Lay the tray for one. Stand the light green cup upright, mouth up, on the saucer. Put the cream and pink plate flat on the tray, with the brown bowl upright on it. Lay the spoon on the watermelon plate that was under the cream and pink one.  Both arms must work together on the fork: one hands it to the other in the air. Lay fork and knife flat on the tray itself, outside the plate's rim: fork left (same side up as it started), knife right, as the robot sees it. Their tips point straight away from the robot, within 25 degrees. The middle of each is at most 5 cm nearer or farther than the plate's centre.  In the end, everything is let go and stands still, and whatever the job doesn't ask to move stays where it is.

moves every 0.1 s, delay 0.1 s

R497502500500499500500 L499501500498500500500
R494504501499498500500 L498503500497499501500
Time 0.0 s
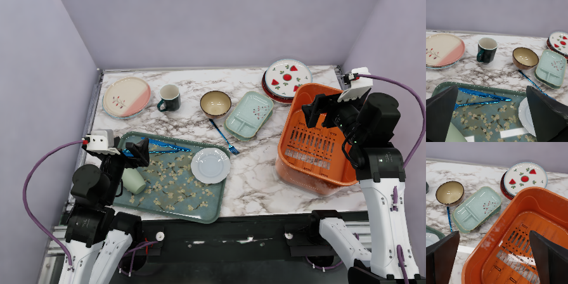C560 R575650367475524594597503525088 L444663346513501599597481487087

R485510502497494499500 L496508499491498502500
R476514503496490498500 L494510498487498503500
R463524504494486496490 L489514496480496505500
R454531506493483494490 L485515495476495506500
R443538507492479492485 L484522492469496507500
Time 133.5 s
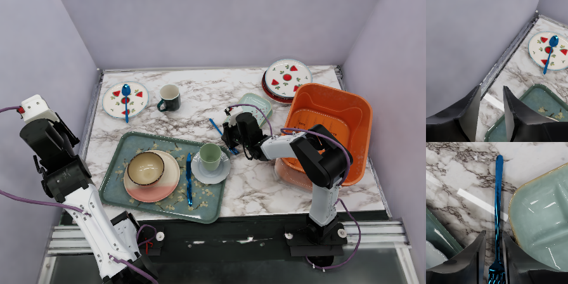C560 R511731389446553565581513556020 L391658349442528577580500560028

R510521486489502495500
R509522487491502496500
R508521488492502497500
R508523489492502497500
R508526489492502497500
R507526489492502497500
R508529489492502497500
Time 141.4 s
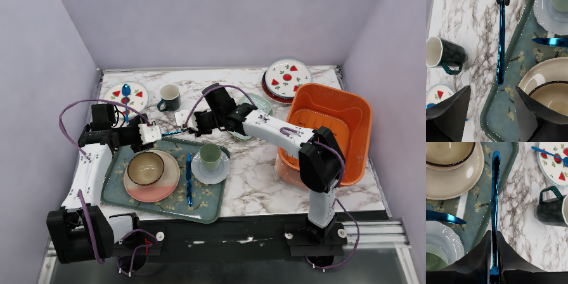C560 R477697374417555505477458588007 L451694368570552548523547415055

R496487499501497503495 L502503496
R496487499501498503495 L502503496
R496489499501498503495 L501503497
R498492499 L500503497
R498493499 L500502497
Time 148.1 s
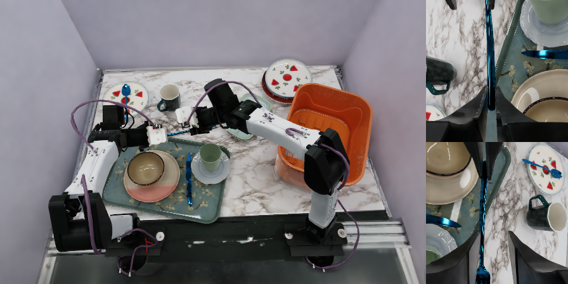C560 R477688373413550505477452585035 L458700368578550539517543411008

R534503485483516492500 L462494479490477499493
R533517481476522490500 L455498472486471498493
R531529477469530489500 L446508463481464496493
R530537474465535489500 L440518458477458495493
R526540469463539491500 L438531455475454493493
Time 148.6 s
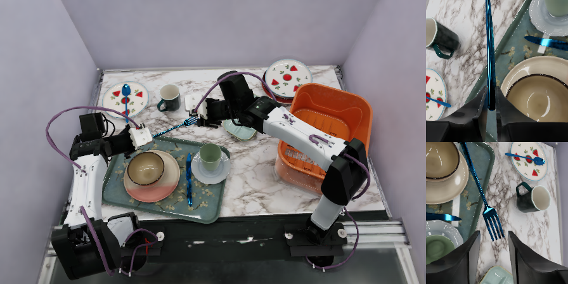C560 R486676372414548518495457590035 L444694360566550556542537417008

R525539468463542492500 L440539455475453491493
R526538472465542494500 L444550456476453489493
R526536476468541495500 L446556458478453489493
R525536480473536496500 L452558463481457490493
R523535482477532496500 L457556468484460491493
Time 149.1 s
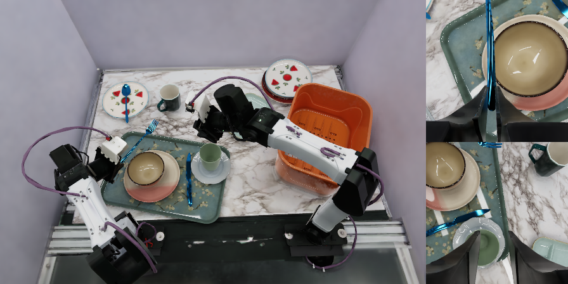C560 R490678363425555535533486593035 L424706344536558573584513448008

R520534486481524495500 L463548476488467494493
R517532488484519494500 L466542482492472497493
R516532492487513493500 L472531489495480500493
R514532492489509492500 L477525493496485501493
R513531491490506492500 L482518497497490502493
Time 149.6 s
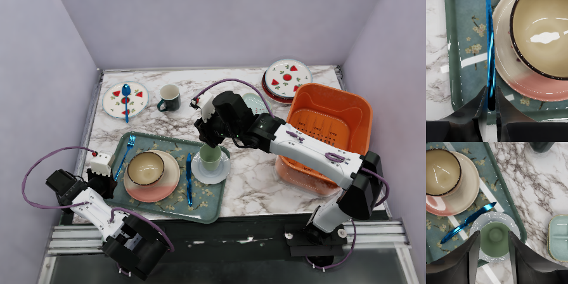C560 R492679360431557545553498585035 L415721335518564575597498477008

R513531491491504492500 L486515498497492502493
R512531490491503492500 L488512497497493502493
R512531490492503491500 L489510497497493502493
R512529491492503492500 L489510496496494502493
R512529491492503492500 L490510496496494501493
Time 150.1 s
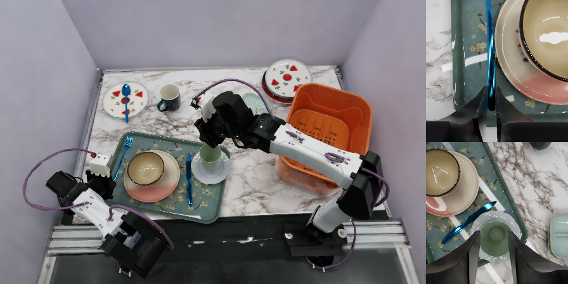C560 R493680360432558545555498584035 L414722336516564575598499480008

R512529491492503492500 L491510496496494501493
R512529491492503492500 L491510496496494501493
R512529491492503492500 L491510496496494502493
R512529491492503492500 L491510496497494502493
R511529491492503492500 L491510496497494502493
R510527492492503492500 L491509496497495502493
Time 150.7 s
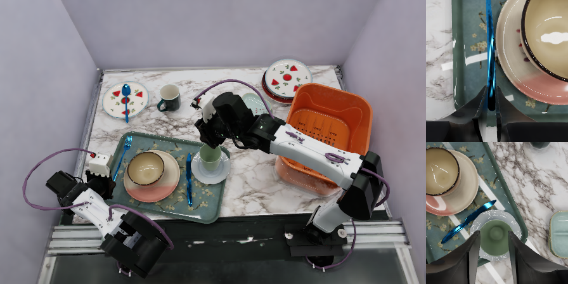C560 R493681360433559545555499583035 L413723336516564575598499481008

R507518494494502494500 L491508496497495502493
R504513496496501496500 L491508496497495502493
R503511497497501497500 L491508496497495502493
R502510498497501497500 L491508496497495502493
R502510498497501497500 L491508496497495502493
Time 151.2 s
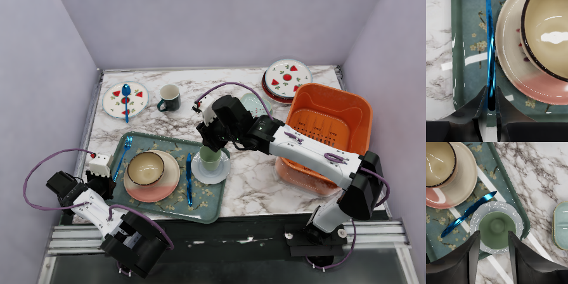C560 R495684359436563544556500583035 L413723336515564575598499481008

R502510498497500497500 L492508497497495501493
R502510498498500497500 L494506498498496501493
R502510498498500497500 L496504499
R502510498498500497500 L497502499
R502510498498500497500 L498502499
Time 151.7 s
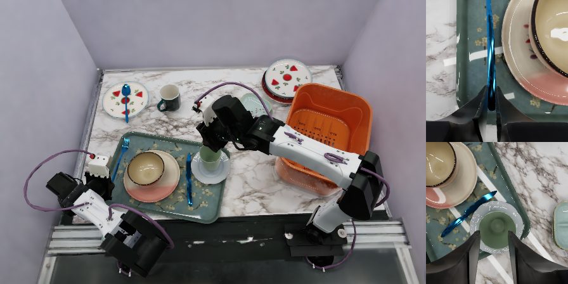C560 R495684359436563544556500583035 L412724335512566574599500484008

R502510498498500497500
R502510498498500497500
R502509498498500497500
R501507499
R500505500
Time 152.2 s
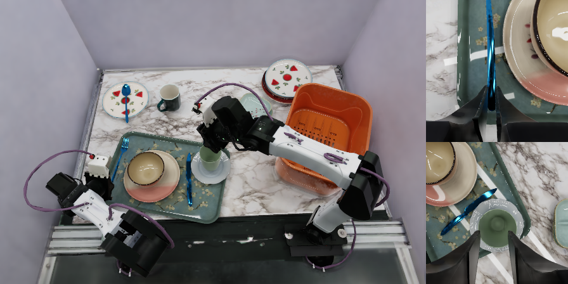C560 R496685358437565543556500583035 L411724335511566574599500485008

R500505501
R499505501
R499504501
R499504501
R499504501
R499504501 L501502500
R499504501 L501504500
R499504501 L500509499499501500493
R499504501 L500512498500502500493
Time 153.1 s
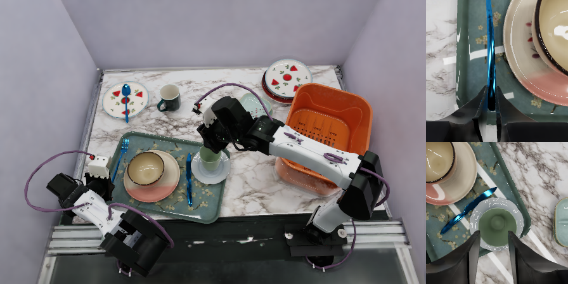C560 R496686358437565543556500583035 L411726334511566574599500486008

R499503501 L499515498
L498517498501503502493
L498514501502504503493
L498512503503505503493
L497510504503504504493
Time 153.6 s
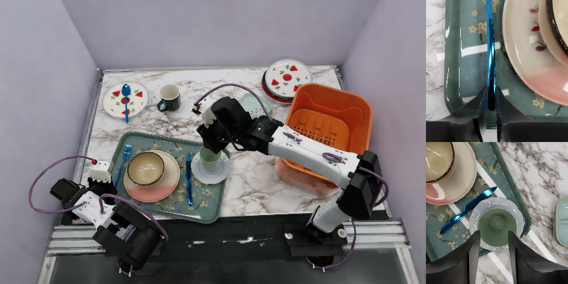C560 R496686358438566543556500583035 L412733332513568572599496487008

L498509504503504504493
L499508504503503503493
L500508503502503502493
L502509500501503501493
L504509498
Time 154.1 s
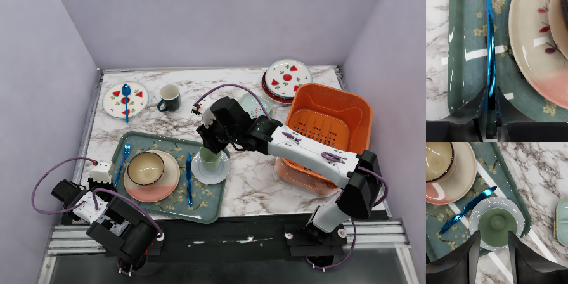C560 R496687358438566542556500583035 L410735334511566574599499485008

L506510496498502500521
L506510495497502500521
L507510494497502499519
L510510492496502497500
L511510492495502497500
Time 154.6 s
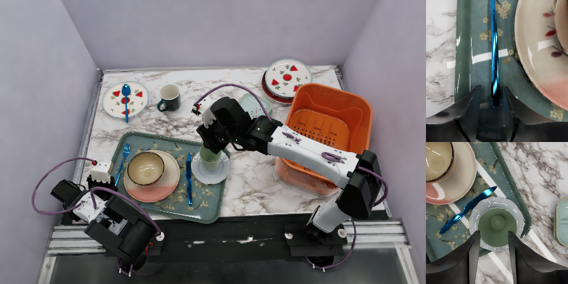C560 R496687358438566542556500583035 L408735336510564576599502485028

L511510492495502497500
L511510492495502497500
L511509492495502497500
L510508491495502497500
L510503491495502497500
L510498490495502497500
L509490489495502498500
L508482489496502498500
L504468492495500500500
L502457495495499501500
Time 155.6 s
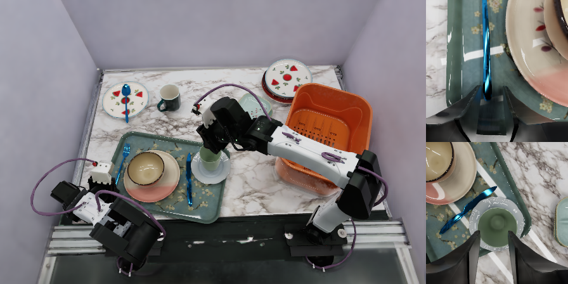C560 R496687358438566542556500583035 L411733333512566574599499486028

L503447500493493501500
L506443502491487500500
L510438505492478497500
L508434506493470497500
L504436506496463496500
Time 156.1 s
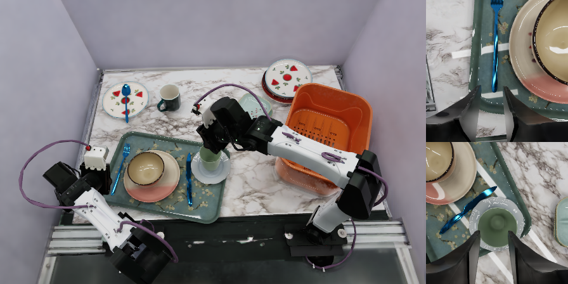C560 R496687358438566542556500583035 L411712336501569572600505494028

L501440506499459496500
L496452503503460496500
L492460501506463497500
L490470499506471498500
L490476498506478500500
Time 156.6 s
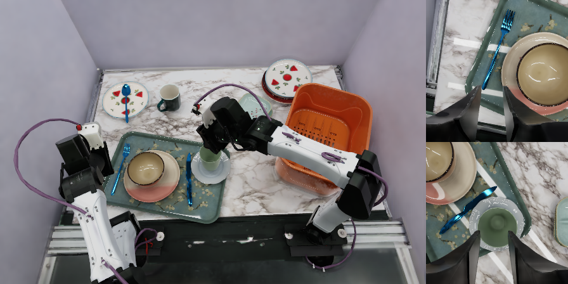C560 R496687358438566542556500583035 L414694341479569569596502527028

L492480498505486501500
L494484498504491502500
L495485499504495502500
L496485499504497503500
L497485500504498503500
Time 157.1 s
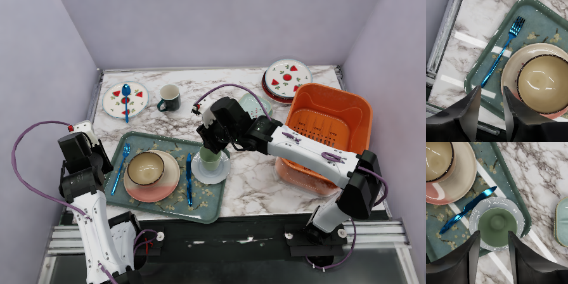C560 R496687358438566542556500583035 L412692341471568567591499540028

L498485500503499503500
L498485500503499503500
L498485500503499503500
L498485501503499503500
L498485501503499503500
L498485501503499503500
L497485501503499503500
L497486500503499503500
L497487501503499503500
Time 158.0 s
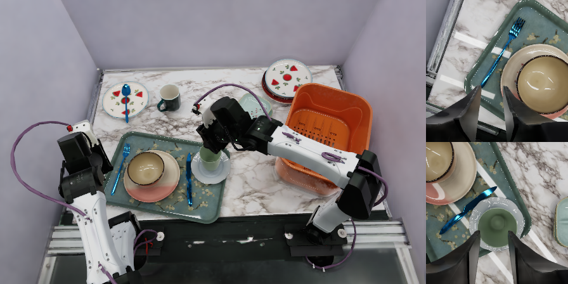C560 R496687358438566542556500583035 L412691341470567568591499541028

L498492500502499503500
L499492500502500503500
L499492500502500502500
L499492500
L499492500
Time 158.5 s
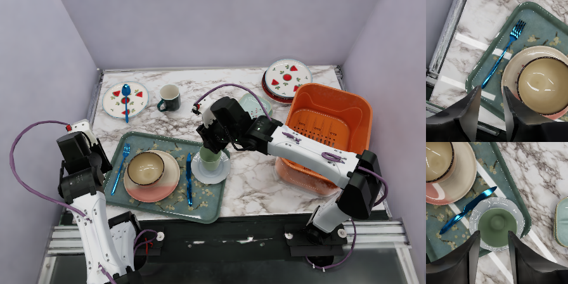C560 R496687358438566542556500583035 L412690341469567568591499542028

L499492500
L500492501
L499492500
L499492500
L499492500
L499492500
L499492500
L499492500
L499492500
L499494500
L500497500
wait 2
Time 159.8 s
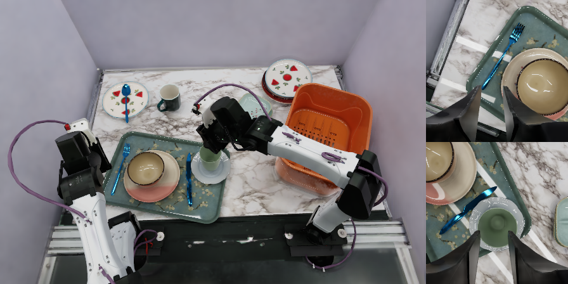C560 R496687358438566542556500583035 L412688341469565569591499542028

hold
hold
hold
hold
hold
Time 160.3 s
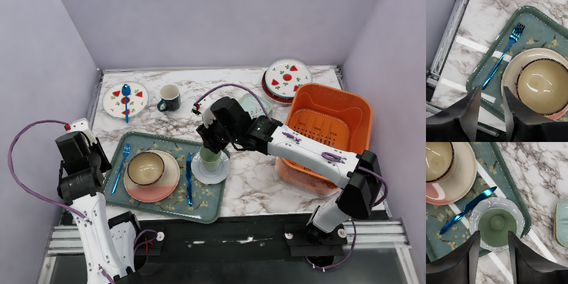C560 R496687358438566542556500583035 L412688341469565569591499542028

done
